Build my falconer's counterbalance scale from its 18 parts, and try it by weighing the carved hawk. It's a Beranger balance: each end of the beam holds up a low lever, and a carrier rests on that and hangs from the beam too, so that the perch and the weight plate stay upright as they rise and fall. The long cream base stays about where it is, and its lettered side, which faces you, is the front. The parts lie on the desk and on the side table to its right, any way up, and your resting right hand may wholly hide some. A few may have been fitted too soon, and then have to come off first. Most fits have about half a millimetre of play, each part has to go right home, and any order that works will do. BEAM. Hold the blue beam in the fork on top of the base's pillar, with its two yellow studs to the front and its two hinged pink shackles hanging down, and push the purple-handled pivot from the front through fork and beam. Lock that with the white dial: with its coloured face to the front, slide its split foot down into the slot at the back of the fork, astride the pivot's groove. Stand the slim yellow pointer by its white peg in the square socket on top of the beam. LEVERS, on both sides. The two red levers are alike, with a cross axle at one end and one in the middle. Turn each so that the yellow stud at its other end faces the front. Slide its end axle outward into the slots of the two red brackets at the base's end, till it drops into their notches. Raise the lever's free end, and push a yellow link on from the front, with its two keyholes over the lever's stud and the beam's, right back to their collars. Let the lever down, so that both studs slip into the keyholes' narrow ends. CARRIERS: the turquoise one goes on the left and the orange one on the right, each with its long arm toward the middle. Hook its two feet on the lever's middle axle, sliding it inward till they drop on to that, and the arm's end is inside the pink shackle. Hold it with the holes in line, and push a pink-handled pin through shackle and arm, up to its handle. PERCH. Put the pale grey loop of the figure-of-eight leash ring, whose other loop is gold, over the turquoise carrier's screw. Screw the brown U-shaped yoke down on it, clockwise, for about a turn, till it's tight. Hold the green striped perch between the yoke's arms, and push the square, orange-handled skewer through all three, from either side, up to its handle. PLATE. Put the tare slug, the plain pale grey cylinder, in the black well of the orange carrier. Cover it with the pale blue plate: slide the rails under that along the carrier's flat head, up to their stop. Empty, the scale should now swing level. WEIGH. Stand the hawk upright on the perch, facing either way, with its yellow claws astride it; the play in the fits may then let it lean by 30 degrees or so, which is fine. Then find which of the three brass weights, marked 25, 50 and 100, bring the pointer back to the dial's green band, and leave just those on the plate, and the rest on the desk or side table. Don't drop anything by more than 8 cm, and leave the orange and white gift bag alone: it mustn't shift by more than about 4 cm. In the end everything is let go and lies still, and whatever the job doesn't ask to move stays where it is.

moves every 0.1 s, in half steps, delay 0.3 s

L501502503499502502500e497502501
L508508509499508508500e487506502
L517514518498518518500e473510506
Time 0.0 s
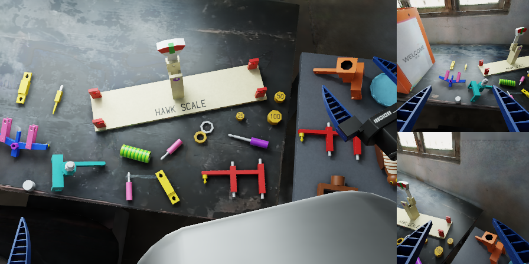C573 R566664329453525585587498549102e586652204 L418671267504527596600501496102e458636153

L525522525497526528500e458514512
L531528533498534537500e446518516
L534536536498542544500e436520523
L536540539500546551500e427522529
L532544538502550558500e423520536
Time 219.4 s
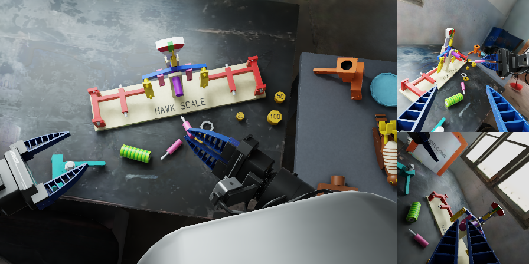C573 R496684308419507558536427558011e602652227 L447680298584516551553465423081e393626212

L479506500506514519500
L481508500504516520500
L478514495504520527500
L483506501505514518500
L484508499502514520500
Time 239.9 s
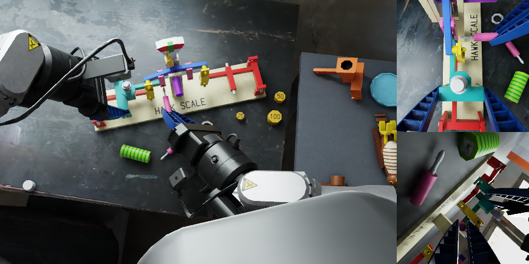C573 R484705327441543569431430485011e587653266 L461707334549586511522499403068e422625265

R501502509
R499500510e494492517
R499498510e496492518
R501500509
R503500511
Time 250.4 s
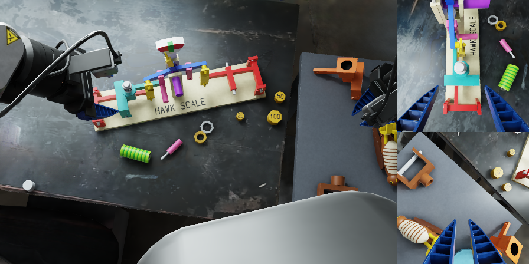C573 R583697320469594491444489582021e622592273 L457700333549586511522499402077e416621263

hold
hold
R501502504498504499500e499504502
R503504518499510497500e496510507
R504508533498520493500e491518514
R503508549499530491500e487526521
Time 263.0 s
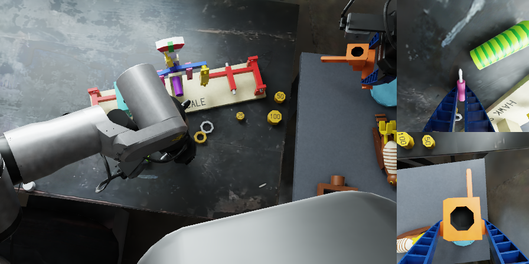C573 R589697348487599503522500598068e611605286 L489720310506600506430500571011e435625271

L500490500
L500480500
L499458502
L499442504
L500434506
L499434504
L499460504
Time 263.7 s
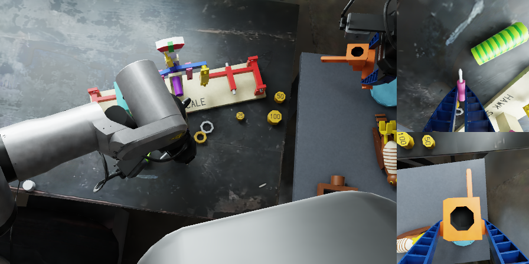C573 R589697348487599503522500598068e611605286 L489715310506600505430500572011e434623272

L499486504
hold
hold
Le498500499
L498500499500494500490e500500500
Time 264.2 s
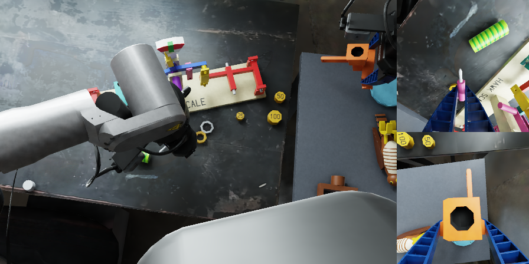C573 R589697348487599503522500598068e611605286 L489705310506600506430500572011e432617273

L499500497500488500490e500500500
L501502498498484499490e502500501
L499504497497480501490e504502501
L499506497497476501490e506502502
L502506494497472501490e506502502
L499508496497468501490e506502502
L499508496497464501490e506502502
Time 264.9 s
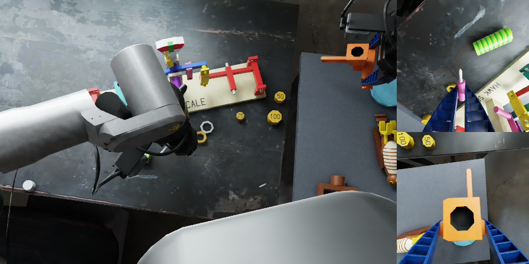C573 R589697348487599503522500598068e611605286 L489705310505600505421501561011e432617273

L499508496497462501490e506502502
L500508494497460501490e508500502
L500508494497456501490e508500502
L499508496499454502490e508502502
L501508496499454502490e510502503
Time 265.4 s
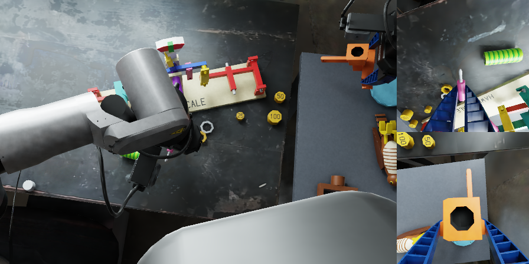C573 R589697348487599503522500598068e611605286 L489707308503600504406502533011e433618273

L500508494499454502490e510502503
L500508494499452504490e510502503
L500508494499452504490e511502504
L502508494499452502490e510502503
L499510496501452503490e508502502
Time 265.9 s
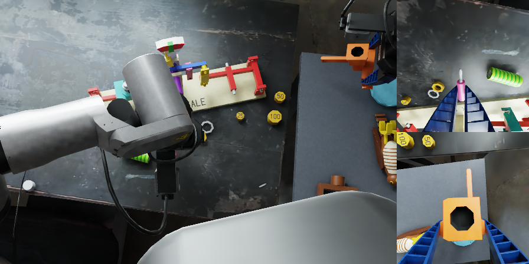C573 R589697348487599503522500598068e611605286 L488709307501600503400501494011e434618273

L499510496501452503490e508502502
L499508496501452503490e508502502
L499506497501454503490e508502502
L499506497501458503490e508502502
L499506497501458503490e506500502
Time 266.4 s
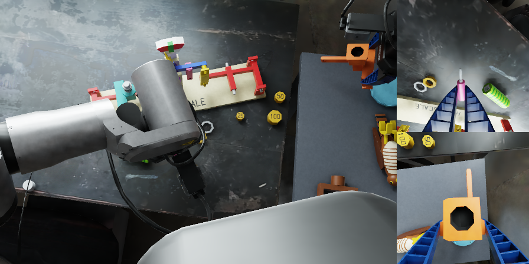C573 R589697348487599503522500598068e611605286 L488711306498600502413499451011e436619274

L499506497503460503490e506500502
L501506498504464501490e506500502
L501506496502468501490e506500502
L501506496502470501490e506502502
L501504498502474501490e506502502
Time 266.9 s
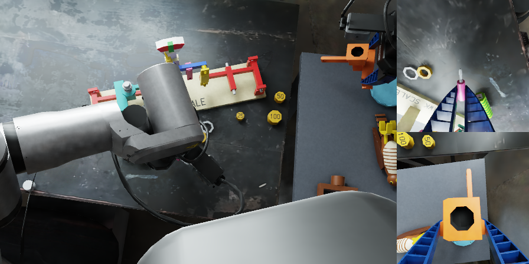C573 R589697348487599503522500598068e611605286 L488713305495600502442498419011e438619274

L500504500502480501490e506502502
L501504498501482503490e506502502
L501502498501486503490e506502502
L502500501502494501490e502500501
Le500500500
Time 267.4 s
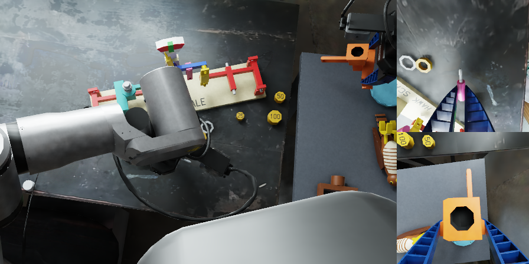C573 R589697348487599503522500598068e611605286 L488714304494600502462499407011e439619274

hold
hold
hold
hold
L500506500
L500510500
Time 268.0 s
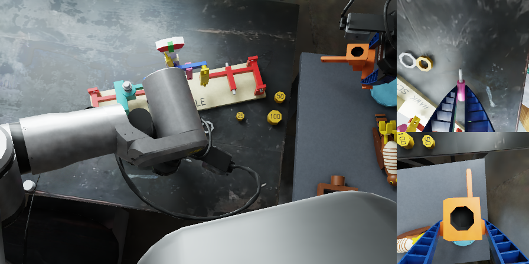C573 R589697348487599503522500598068e611605286 L488714304493600502466500406011e439620274

L501512498
L501510498e509490505
L501510498e508486507
L497508501
L500508500
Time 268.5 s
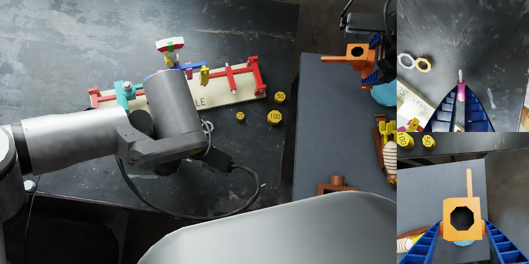C573 R589697348487599503522500598068e611605286 L488715304493600503467500406011e439620274

L502508501
L500508500
L501510498
L501510498
L501510498e507494504
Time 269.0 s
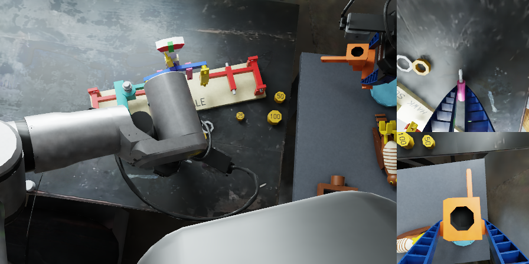C573 R589697348487599503522500598068e611605286 L488717304493600503467500406011e441619275

L500508500e507492504
hold
hold
hold
hold
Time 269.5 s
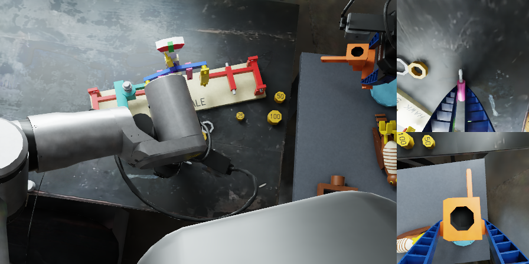C573 R589697348487599503522500598068e611605286 L488720304493600503466500406011e442619275

L500500500500498500514
L500500500500498500513
L500500500500500500511
hold
hold
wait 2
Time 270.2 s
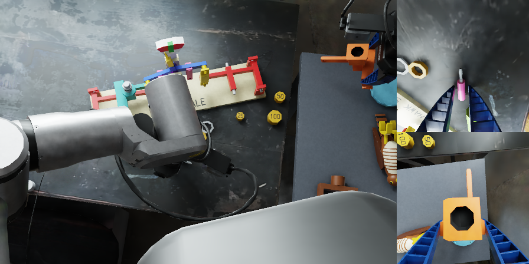C573 R589697348487599503522500598068e611605286 L488720304493600503467500406023e442619276

L500492500
L501484498
L500472500
L501466503
L503460503
L502456501
L501472503
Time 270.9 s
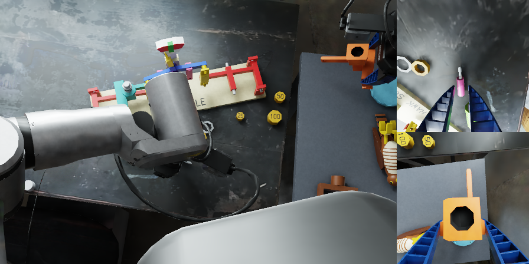C573 R589697348487599503522500598068e611605286 L488716304493600502467500406023e441617276

L499490502e501482504
Le503488503
L497498503
hold
hold
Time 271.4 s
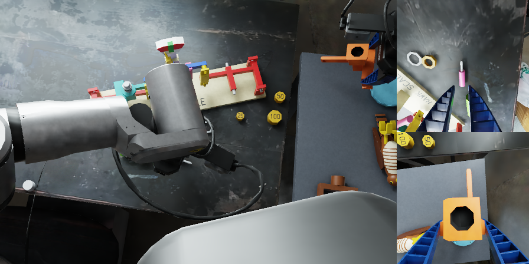C573 R589697348487599503522500598068e611605286 L489710304493600502467500406023e440612277

L491500503494500485500
L484502505490500474500
L484502505494496481500
L489502503495496484500
L491500503492500479500
L481502506492498479500
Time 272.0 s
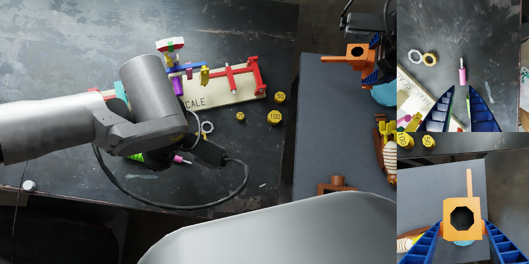C573 R589697348487599503522500598068e611605286 L487710304502600499466500406023e435612275

L485502506492496480500
L489502503494498481500
L488500505495498484500
L488500505494498485500
L494500504497498491500
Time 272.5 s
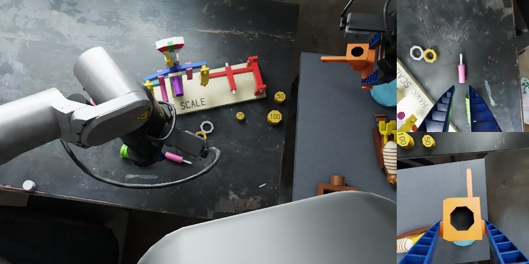C573 R589697348487599503522500598068e611605286 L484710305520598492466500406023e426615271

L493502502497498491500
L495500503496500486500
L490502505494498485500
L491502503494496487500
L491502501495498488500
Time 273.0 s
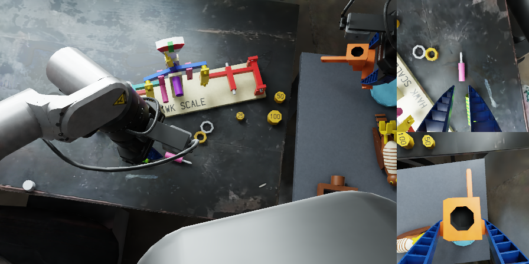C573 R589697348487599503522500598068e611605286 L482710306530595489466500406023e422617268

L493502502495498484500
L493504502492498479500
L493506502490498478500
L497504501494498487500
L504504501494498485500
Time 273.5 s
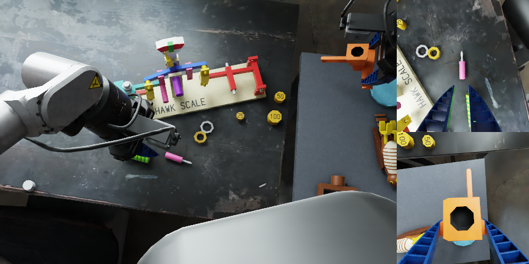C573 R589697348487599503522500598068e611605286 L480710307544589485466500406023e420621265

L507504498493500477500
L503508497490498478500
L503506499493498489500
L504502501
hold
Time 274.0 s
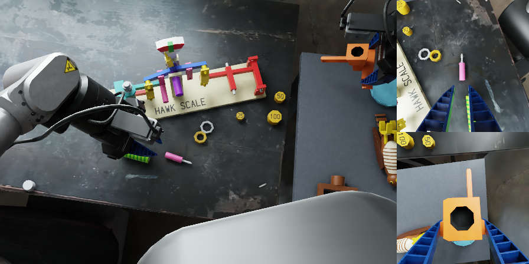C573 R589697348487599503522500598068e611605286 L479711307558579479466500406023e423627264

hold
L504498501
L504498501
hold
hold
hold
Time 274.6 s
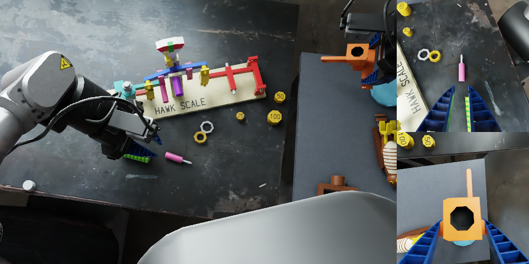C573 R589697348487599503522500598068e611605286 L480712307560577478467499406023e425629265

L507508498
L514518496
L517524493
L515526492
L513524492
L513522492
L509518492
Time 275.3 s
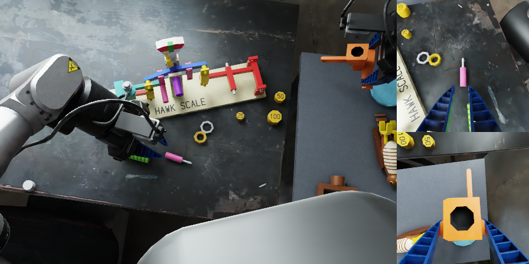C573 R589697348487599503522500598068e611605286 L483714306561576478467500406023e427630265

L506516494
L503514497
L503510497
L501506496
L499506497
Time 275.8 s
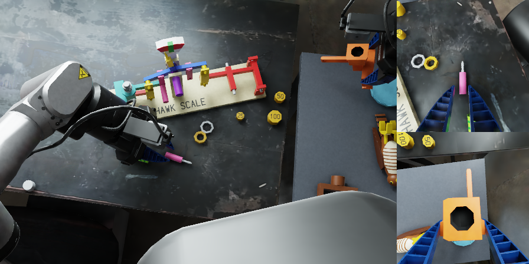C573 R589697348487599503522500598068e611605286 L486718305561576478467500406023e430633265

L497504497500498500477
L497504497502500501477
L497504497499500502488
L498504499499500502490
L498504499500500500490
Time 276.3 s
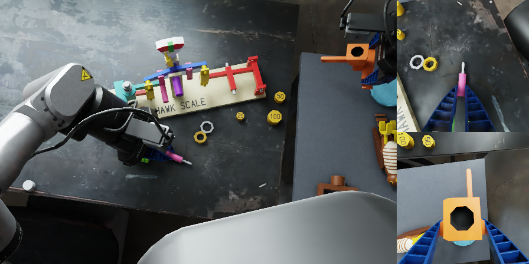C573 R589697348487599503522500598068e611605286 L486719305561576478467500406012e430633265

L498502499500500500490
L498492499
L498482499
L497460501
L499444504
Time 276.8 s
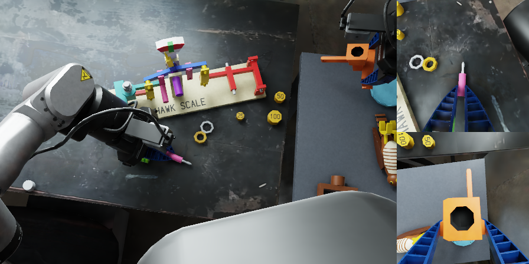C573 R589697348487599503522500598068e611605286 L486719305561576478466500406011e430633265

L499436504
L501434503
L501460503
L501484503
hold
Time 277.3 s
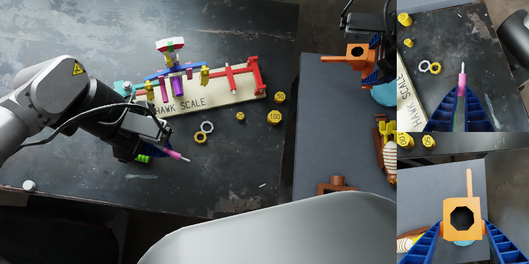C573 R589697348487599503522500598068e611605286 L486708305560576478467499406011e423628264

hold
R460498506499494508490e488504511
R362488518498476527490e454512538
R254466527498456544490e410516563
R200436525502446551490e381506575
R221420512504448546490e378492564
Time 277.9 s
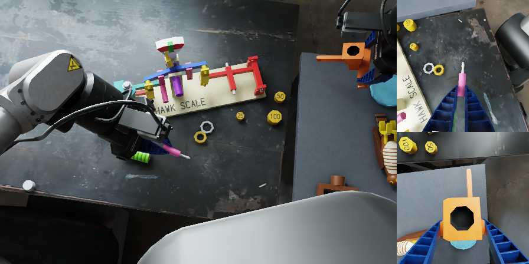C573 R582697349482598502518501598068e608605288 L486704305561576478466499406011e421625264

R316436503505464529490e409488542
R426470501503484509490e459492516
R493496502
R504502501
hold
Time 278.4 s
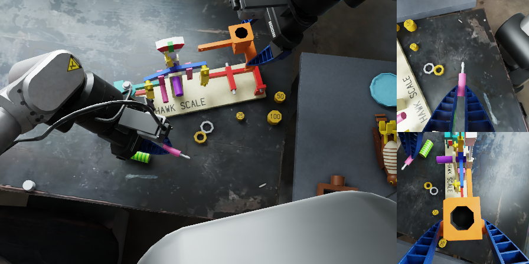C573 R524683351450586490480500598068e586606301 L486704305561576478467499406011e421625264

hold
hold
R502524501
R502546501
R501562498
R501562498
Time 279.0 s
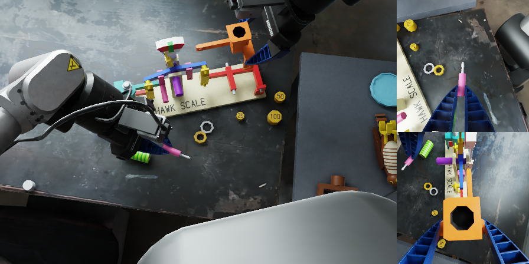C573 R523682352451586490478499598068e585606301 L486704305561576478467500406011e421625264

R501556496
R503548497
R503530499
R503524499
R501524498
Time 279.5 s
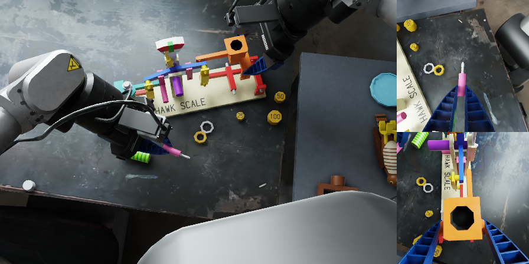C573 R523696352451586490478499598068e580612301 L486704305561576478467500406011e421625264

R501526496
R501516498
R500508494500504500490
R499506491500506500490
R500506487500506500490
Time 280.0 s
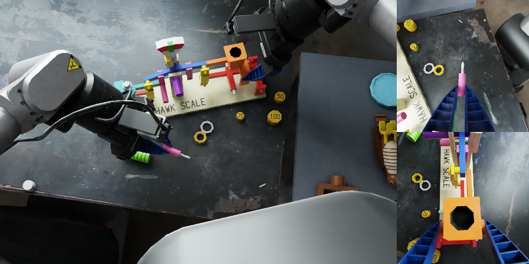C573 R523701351451586490478499598068e579616301 L486704305561576478467500406011e421625264

R500506487500506500490
R501506485500506500490
R500506487
R501504492
R501504496
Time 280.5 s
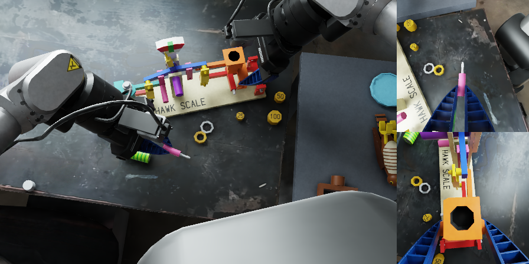C573 R522702349450586492484499599068e583616300 L486704305561576478467500406011e421625264

hold
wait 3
L504500506495484496490
L509500511490470491490
L509502511487464489490
L511502510487464489490
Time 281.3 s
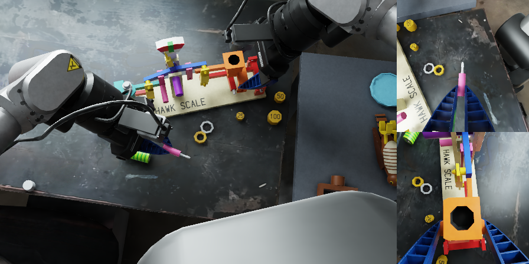C573 R522703348450586493485499599068e585616299 L486704305561576478467500406011e421625264

L513500511489464488490
L514500509487466487490
L512500508487466489490
L513502511487464489490
L513502511487464487490
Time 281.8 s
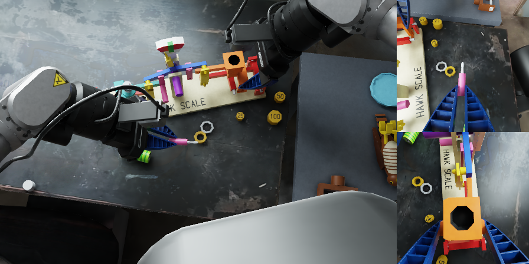C573 R522703348450586493485499599068e585616299 L489704309573568493500490400011e416629258

L514502509487466487490
L512500508487466489490
L514500509489464490490
L515502507489466490490
L513506504487466489490
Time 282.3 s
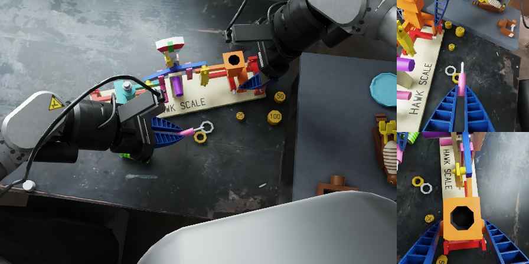C573 R522703348450586493485499599068e585616299 L493703313579560511530477407011e412632252

L511504506487466489490
L511504506487466489490
L513504506487466489490
L513504506489466490490
L513502506489468490490
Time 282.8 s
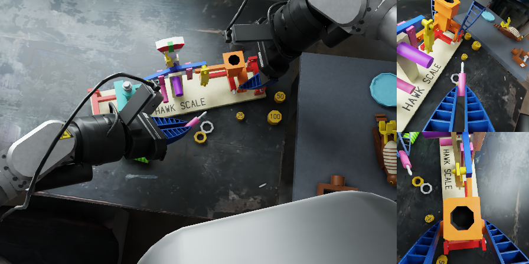C573 R522703348450586493485499599068e585616299 L496703317578554531555463425011e409633247

L513502506489468490490
L510504508488468492490
L508504507488468492490
L510502508488468492490
L513502506487468489490
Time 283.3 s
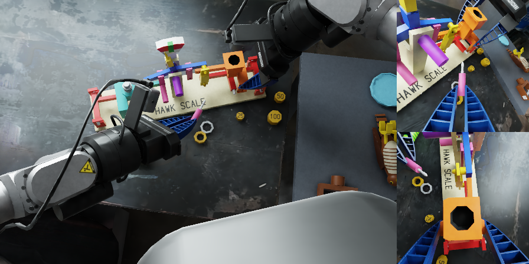C573 R522703348450586493485499599068e585616299 L498703320570551550571448452011e408629250

L510502509489468490490
L508502509489468490490
L510502503493482496490
L508500502493484496490e506522494
L503500509492476493490e508528490
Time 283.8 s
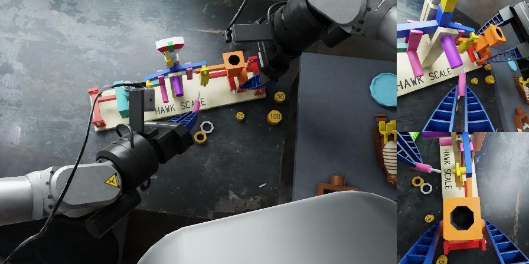C573 R522703348450586493485499599068e585616299 L499703323557551565576438482011e413624259

L506502506490476491490
L507502504492482491490
L503500505494482492490
L502500507494480494490
L505500504493484496490
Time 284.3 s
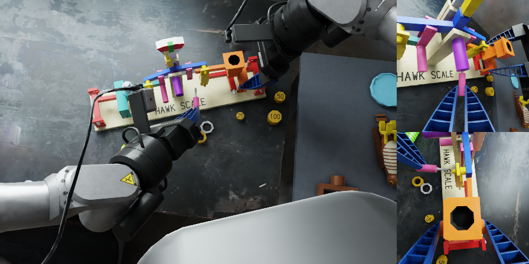C573 R522703348450586493485499599068e585616299 L500703325547553571574433501011e416627259

L505500504497492497490
L504498508499496497490
L501500509499496497490
L501500509499496497490
L499500510498496499490
